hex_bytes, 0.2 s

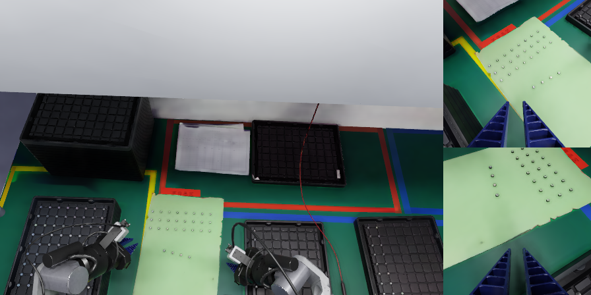R 58 1245 273, -63 70 32, 45 0 89, 19. L -250 1143 307, 47 71 53, 75 0 -66, 20. Camera 1302, 2 87 50, 100 -2 0

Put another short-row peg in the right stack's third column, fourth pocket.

8D478D91B894806764D22800800800800800800D0F
